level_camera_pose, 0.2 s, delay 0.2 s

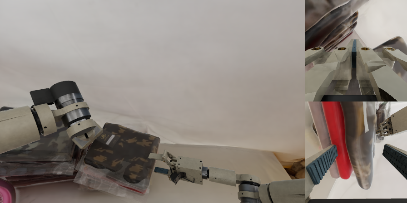R -1 516 303, -91 25 33, -23 -97 9, 76. L -250 485 393, -30 78 55, 64 -26 72, 0. Base. Camera 628, 0 60 80, 100 0 0
R500629326409525533477403509076 L437621348470578555564474572000 B500500500

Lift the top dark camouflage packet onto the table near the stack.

R500629326409525533477403508076 L442621346470578554564474572000
